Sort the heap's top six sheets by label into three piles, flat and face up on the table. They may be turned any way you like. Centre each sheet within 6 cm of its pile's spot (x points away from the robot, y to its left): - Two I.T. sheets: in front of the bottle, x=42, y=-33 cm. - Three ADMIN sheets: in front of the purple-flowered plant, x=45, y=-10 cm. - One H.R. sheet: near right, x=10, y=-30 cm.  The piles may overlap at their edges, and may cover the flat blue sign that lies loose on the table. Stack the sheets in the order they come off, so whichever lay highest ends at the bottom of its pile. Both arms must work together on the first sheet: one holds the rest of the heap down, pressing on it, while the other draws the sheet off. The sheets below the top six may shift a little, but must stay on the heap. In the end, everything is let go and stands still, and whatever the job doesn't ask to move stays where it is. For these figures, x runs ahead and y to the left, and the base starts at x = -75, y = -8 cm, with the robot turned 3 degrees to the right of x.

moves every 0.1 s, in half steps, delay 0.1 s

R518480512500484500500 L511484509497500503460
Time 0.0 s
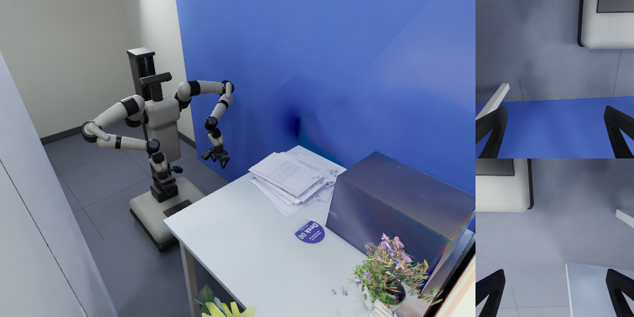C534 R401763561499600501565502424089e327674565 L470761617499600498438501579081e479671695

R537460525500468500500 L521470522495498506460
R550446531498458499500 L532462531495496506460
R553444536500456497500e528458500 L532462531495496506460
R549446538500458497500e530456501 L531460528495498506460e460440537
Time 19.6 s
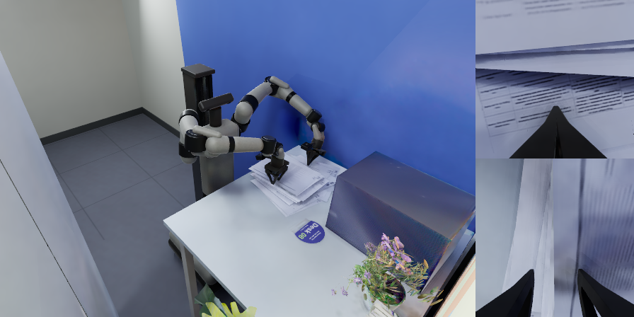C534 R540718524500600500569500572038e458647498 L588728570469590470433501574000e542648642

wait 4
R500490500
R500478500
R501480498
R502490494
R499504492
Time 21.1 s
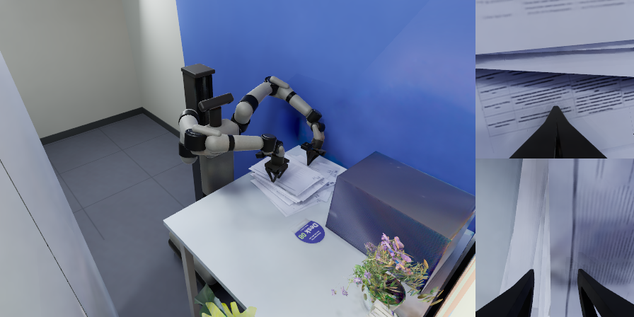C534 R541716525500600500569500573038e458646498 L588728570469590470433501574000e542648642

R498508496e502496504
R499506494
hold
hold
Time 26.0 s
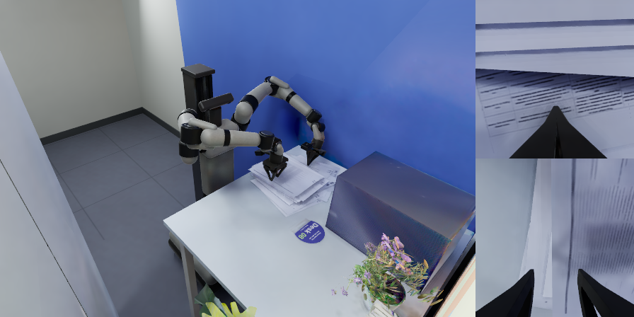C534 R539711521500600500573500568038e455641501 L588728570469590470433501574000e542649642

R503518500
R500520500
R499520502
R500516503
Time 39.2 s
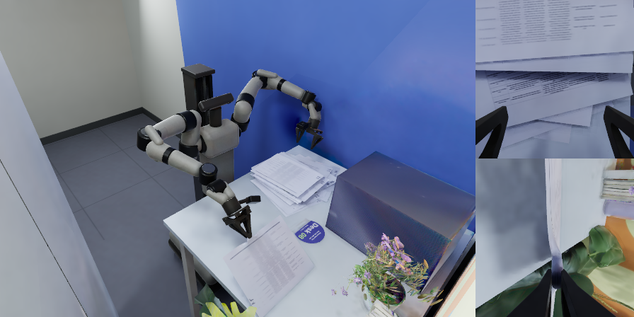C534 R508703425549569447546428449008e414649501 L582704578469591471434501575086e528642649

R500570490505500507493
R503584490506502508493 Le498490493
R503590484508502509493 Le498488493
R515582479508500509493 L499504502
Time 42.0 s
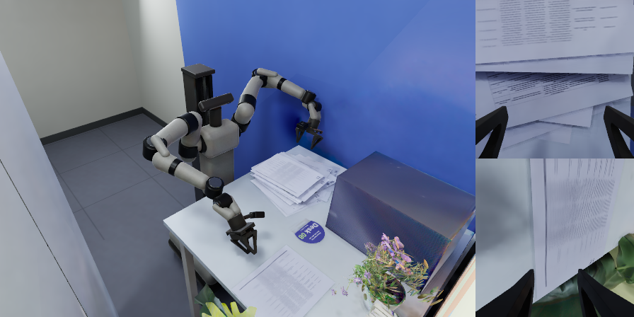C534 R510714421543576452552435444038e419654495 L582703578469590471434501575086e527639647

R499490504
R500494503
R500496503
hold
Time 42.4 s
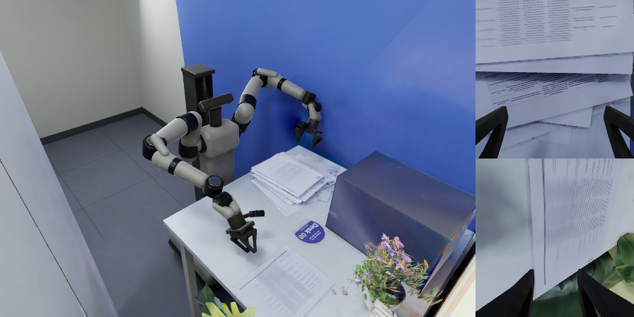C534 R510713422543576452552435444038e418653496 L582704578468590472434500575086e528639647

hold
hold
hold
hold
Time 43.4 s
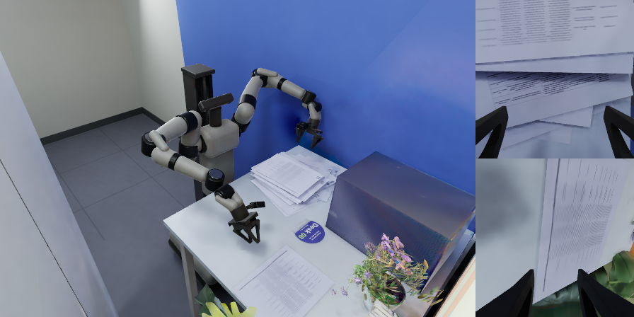C534 R513710431544580459564440451038e417650498 L582704578468590471434501575086e527639647

R516492547500478510500
R519488546500476510500
R518492556499470514500
R516490547498476512500
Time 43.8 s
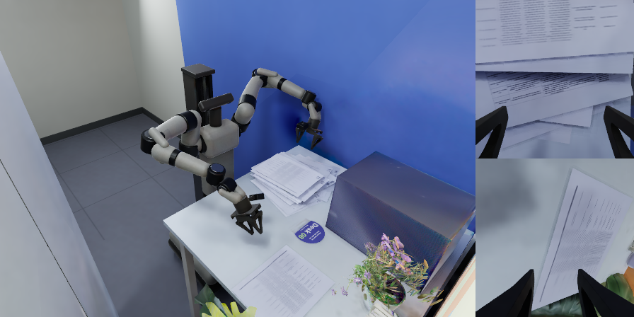C534 R516708443543584468577447465038e417648500 L582704578468590471434501575086e527639647

R518492551498476512500
R519496559499472514500
R519496552498476512500
R521496553500476513500
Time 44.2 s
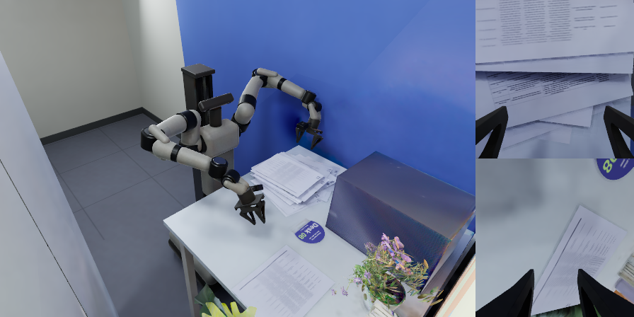C534 R519707453541588474586454478038e417646501 L582704578468590471434501575086e527639647

R520498561500470516500
R521496551500474510500
R522496552498476509500
R524494559497472513500
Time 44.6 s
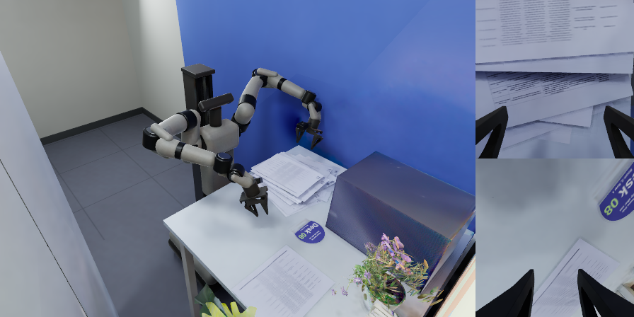C534 R522707463536591481592462492038e420645500 L582704578468590471434501575086e527639647

R524492553498474512500
R525492554500474510500
R522498562500472513500
R521496553500476510500
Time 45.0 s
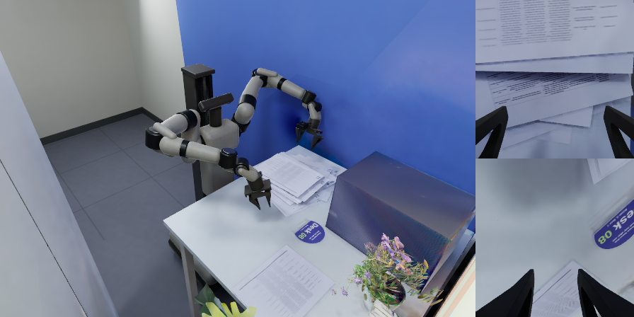C534 R526707474531594487595470508038e423645500 L582704578468590471434501575086e527639647

R524496556500474510500
R523496563500470513500
R523498555500474510500
R523496555500476510500e529506487
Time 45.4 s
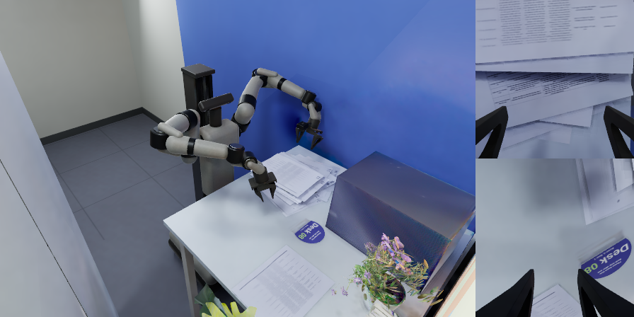C534 R529706484526596492594476523038e428644498 L582704578468590471434501575086e527639647

R522498562500472513500e534508484
R523500557501474508500
R519510562501474511500
R521506563501472514500
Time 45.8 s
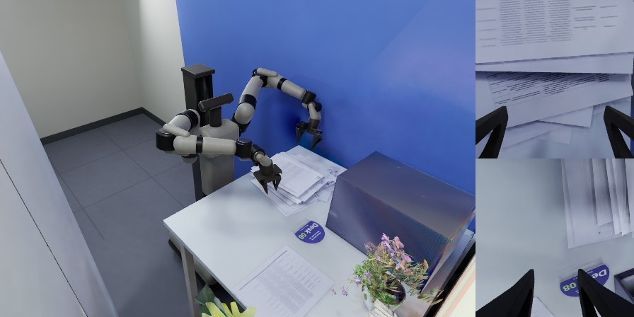C534 R533706496518598495591485540038e435645497 L582704578468590471434501575086e527639647

R523502560501474511500
R524506556502476510500
R522510559503474513500
R523506557501476511500
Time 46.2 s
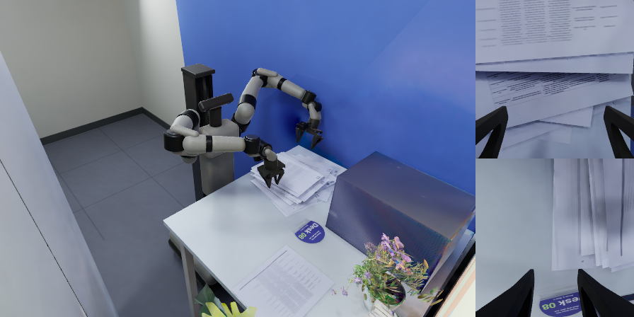C534 R536707506511599497585492553038e442645496 L582704578468590471434501575086e528639647

R522510562501476511500
R525514561501474511500
R523512555502476510500
R516522544502482507500
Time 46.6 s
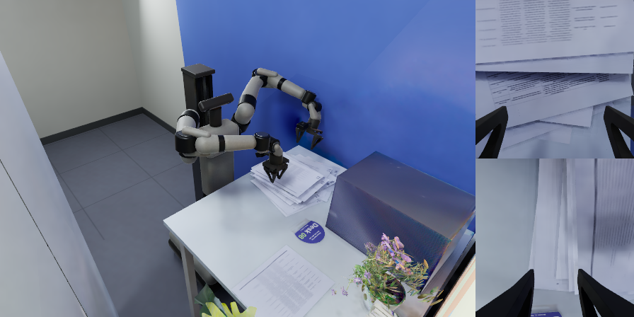C534 R540709517504600499575498566038e452647496 L582704578468590471434501575086e528639647

R513528529502488504500e532498511
R511530522502490504500e530496511
R507524516500492503500
R507516511
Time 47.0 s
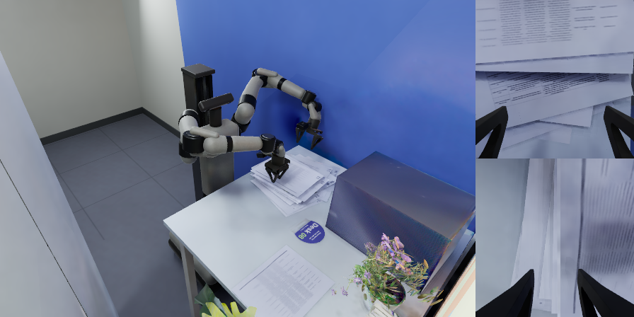C534 R541714522500600500571500571038e457647497 L582704578468590471434501575086e527639647

R506516502
R503520500
R502520501
R502520501e508496506
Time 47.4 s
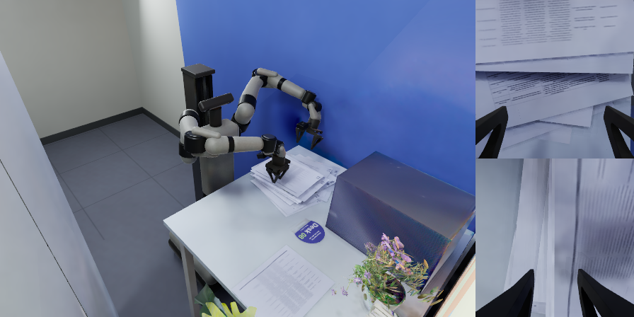C534 R542716522501600499570500571038e458648497 L582704578468590471434501575086e527639647

R502518501e508496506
R503512500
R506508499
R506508499
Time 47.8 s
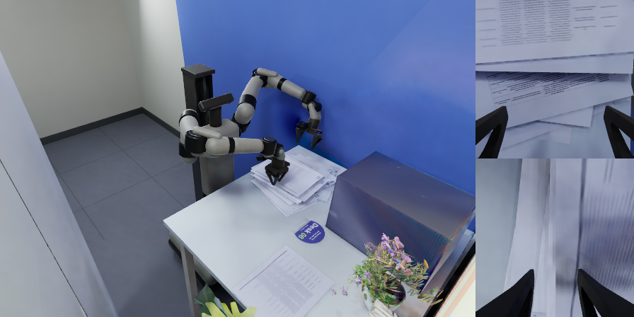C534 R541719522500600500570500571038e459648497 L582704578468590471434501575086e527639647

R504506501
R503506500
R503506500
R503504500
R503504500
hold
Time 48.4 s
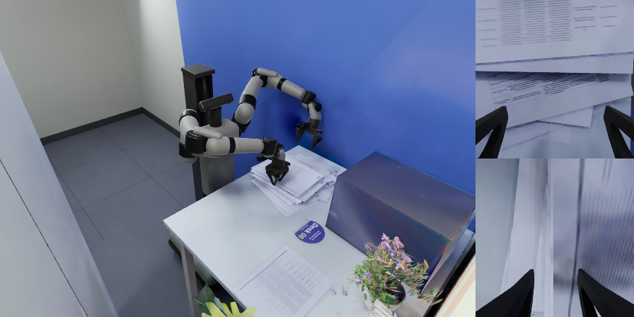C534 R542719523501600500570500571038e459648497 L582704578468590471434501575086e527639647

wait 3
R500504500
R500508500
R500506500
hold
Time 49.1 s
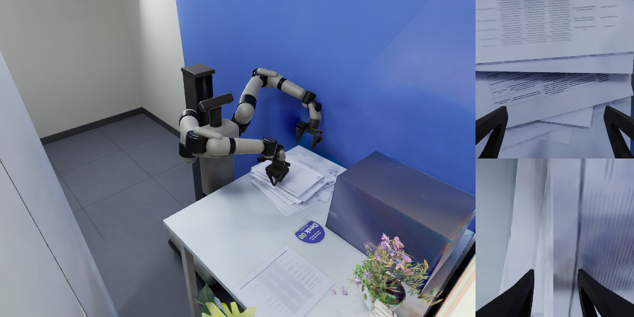C534 R542720522501600500570500571038e459648497 L582704578468590471434501575086e527639647

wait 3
R500500500
hold
R500502500500500500485
R500502500500500500485
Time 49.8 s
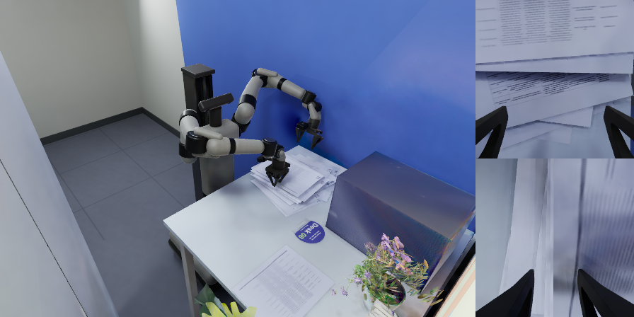C534 R542720522501600500570500571031e459648497 L582704578468590471434501575086e527639647

R500500500500500500492
hold
hold
hold
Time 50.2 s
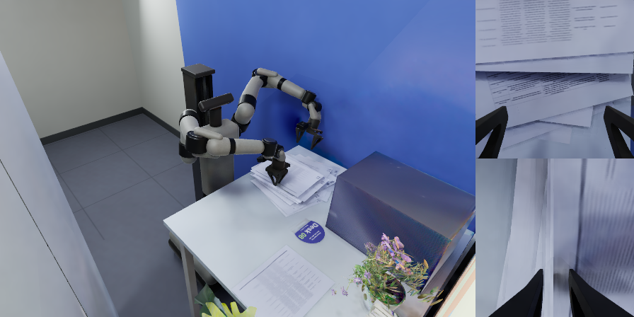C534 R542720522501600500570500571022e459648497 L582704578468590471434501575086e527639647

R500500500500500500478
R500500500500500500478
R500500500500500500491
R500500500500500500493
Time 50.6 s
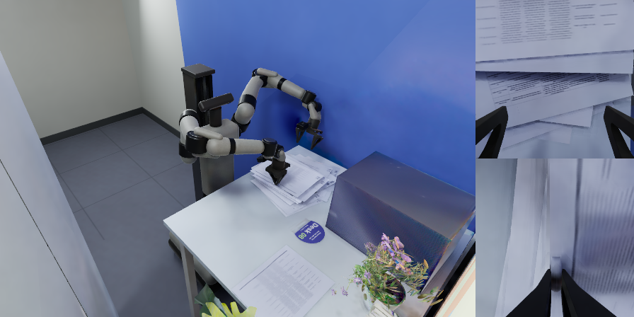C534 R542720522501600500570500571008e459648497 L582704578468590471434501575086e527639647

R500500500500500500493
R500500500500500500493
R500478500
R499456502
R501430498501502498493
R502412494501502496493
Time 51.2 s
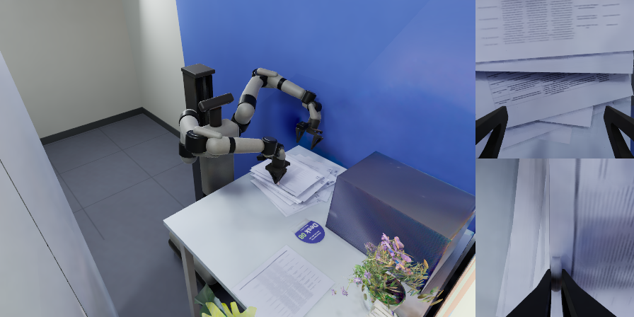C534 R542714523501600501570499571008e458646498 L582704578468590471434501575086e527639647

R503408490507506488493
R502410488514508483493
R502416488518510478493
R502426491520510475493e449484502
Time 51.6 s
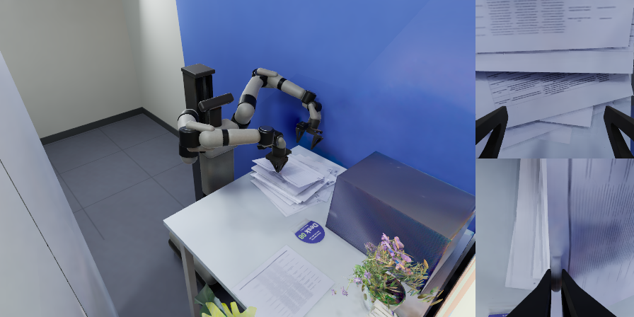C534 R543696521513599511574483565008e450642499 L582704578468590471434501575086e527639647

R501436493522510476493
R501438493522510476493
R501460498513506485493
R496484502505502494493
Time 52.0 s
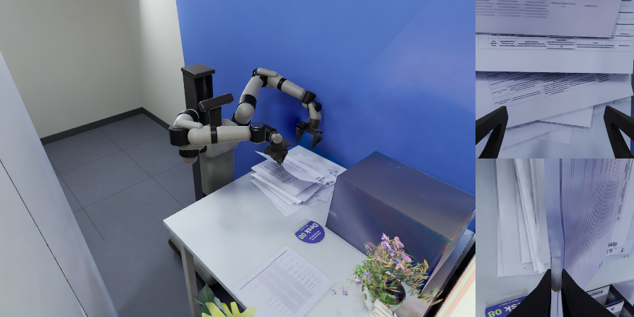C534 R543687519526594520574467558008e444641499 L582704578468590471434501575086e528639647

R496498507
R498498506
R500496503
R499496504
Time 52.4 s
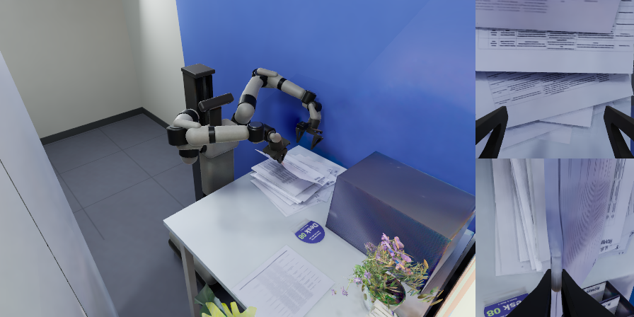C534 R543687520527594521574466558008e443641499 L582704578468590471434501575086e528639647

hold
hold
hold
hold
R510468488504512493493
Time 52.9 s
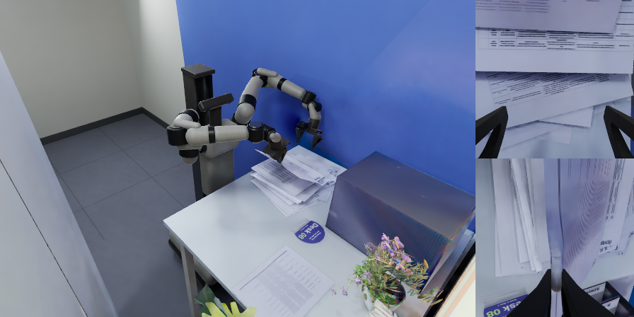C534 R543686520527594521574466557008e441640499 L582704578468590471434501575086e528639647

R519436477508526484493
R525414466511534478493
R523414462509534476493
R523428459509536479493
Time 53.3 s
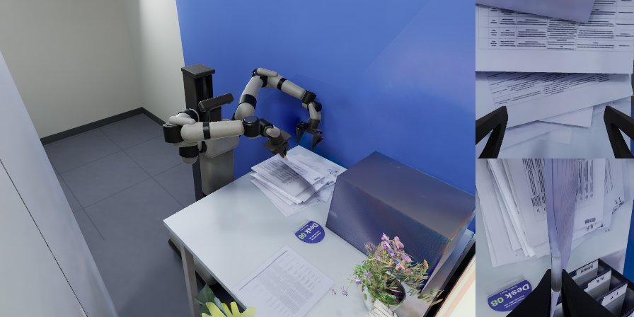C534 R548672515544587521579452538008e437638501 L582704578468590471434501575086e528639647

R524438455509536479493
R517458444506536479493
R509476432505538481493
R490490424501534486493
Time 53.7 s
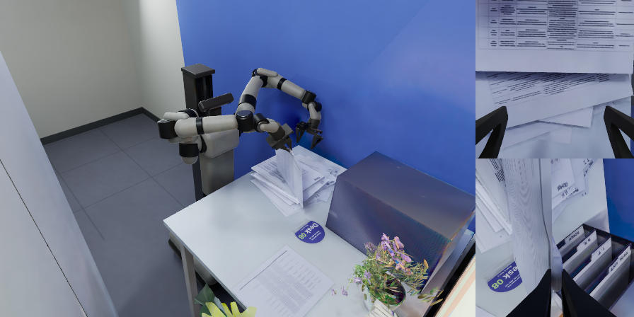C534 R551664503560579512578439515008e431636503 L582704578468590471434501575086e528639647

R474500427500528490493
R468496425500526490493
R479496449499516494493e473508498
R475500454500514497493e476510498
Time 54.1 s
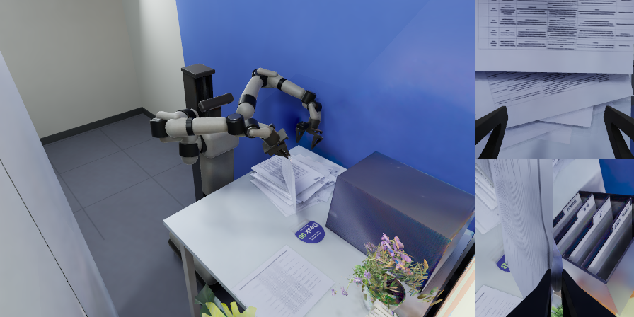C534 R546663492565576504576435504008e425637505 L582704578468590471434501575086e528639647

R471502448500514497493
R460502426499520494493
R470500445498514496493
R470506445500514497493
